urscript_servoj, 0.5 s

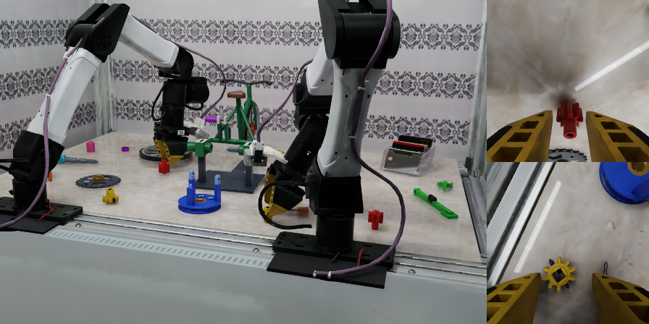R joints 24 68 29 -47 -30 -90, 117 -165 36, -15 47 -87, 92 40 5, 48. L joints -22 123 96 -68 -1 18, 359 167 36, -9 7 -99, -63 -78 1, 29. Camera -865 -412 398, 92 29 -27, 30 -95 1
servoj([0.4227, 1.1937, 0.5067, -0.8277, -0.5192, -1.5656]) # right
rq_move(122) # right
servoj([-0.3819, 2.1551, 1.6695, -1.1857, -0.0128, 0.3170]) # left
rq_move(176) # left

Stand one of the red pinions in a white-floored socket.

servoj([0.4404, 1.2224, 0.4781, -0.8018, -0.5254, -1.5451]) # right
rq_move(119) # right
servoj([-0.3788, 2.1510, 1.6571, -1.2174, -0.0279, 0.3197]) # left
